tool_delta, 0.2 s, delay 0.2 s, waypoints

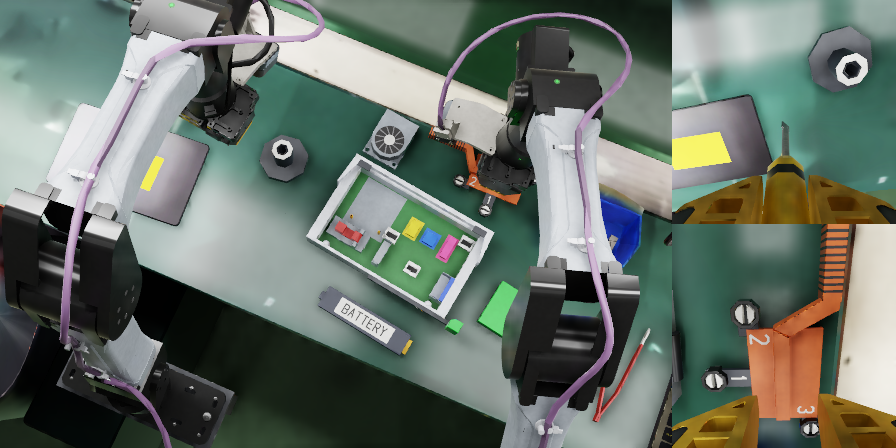R 210 1009 323, -8 100 3, 39 0 92, 26. L -137 919 348, 0 100 0, 85 0 -52, 19. Camera 1064, 0 97 24, 100 0 0

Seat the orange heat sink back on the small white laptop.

R499498515500499500498 L500500500501500500486
